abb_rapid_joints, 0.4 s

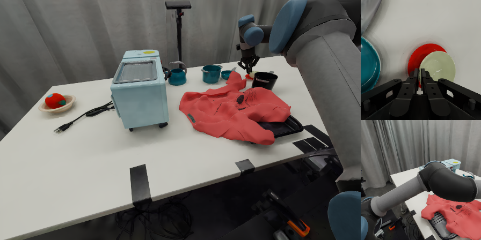R joints -208 -23 34 -107 -108 -4, 821 -374 53, -6 -33 -94, -41 -85 32, 4. Camera 145 386 407, 72 -29 -63, -40 -92 -4
MoveAbsJ [-208.0,-23.1,34.3,-107.5,-108.5,-4.5], vmax, fine, tool0;
g_MoveTo 4.1;

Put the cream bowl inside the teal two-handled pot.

MoveAbsJ [-206.0,-28.2,29.0,-97.3,-100.0,-6.3], vmax, fine, tool0;
g_MoveTo 0.5;
